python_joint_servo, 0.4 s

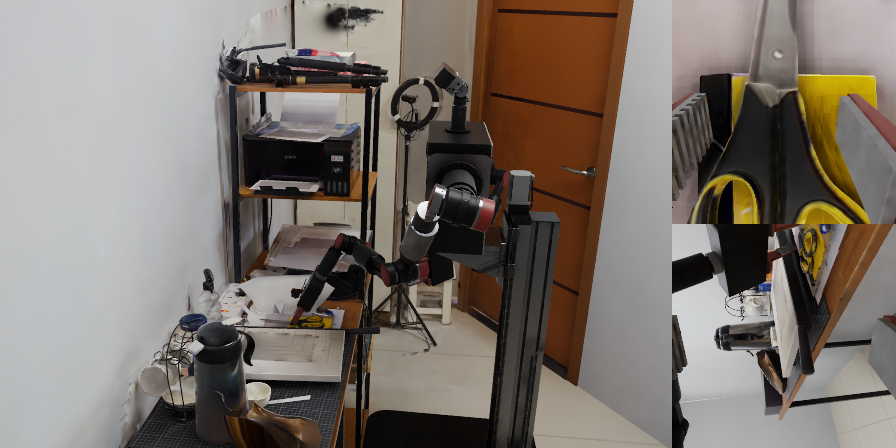R joints 63 -50 -140 -92 39 -41 64, 115 -196 120, 80 57 -17, -14 -10 -98, 70. L joints -105 -124 146 -49 31 74 -67, 459 -12 35, 48 1 -88, 0 -100 -1, 49. Camera 84 1768 1005, 13 -93 -34, -99 -14 0
right.servo_j([1.096, -0.872, -2.447, -1.599, 0.686, -0.720, 1.113])
right.gripper.move(0.070)
left.servo_j([-1.835, -2.159, 2.547, -0.854, 0.545, 1.284, -1.177])
left.gripper.move(0.049)

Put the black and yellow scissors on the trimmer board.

left.servo_j([-1.872, -2.168, 2.527, -0.748, 0.538, 1.202, -1.204])
left.gripper.move(0.008)
